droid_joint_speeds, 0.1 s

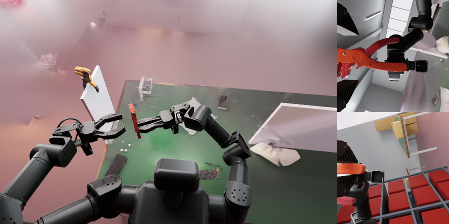R joints -64 -21 49 -98 109 -42 -46, 329 188 400, -41 91 -1, -88 -40 24, 19. L joints -55 140 -52 -138 -58 0 59, 305 240 478, 41 -91 0, 88 40 -27, 80. Camera -127 22 1222, 57 3 -82, 9 -100 3

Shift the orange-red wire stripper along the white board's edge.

[0.00, 0.00, 0.00, 0.00, 0.00, 0.00, 0.00, 1.00, 0.10, -0.10, 0.20, -0.05, 0.10, 0.01, -0.21, 0.25]
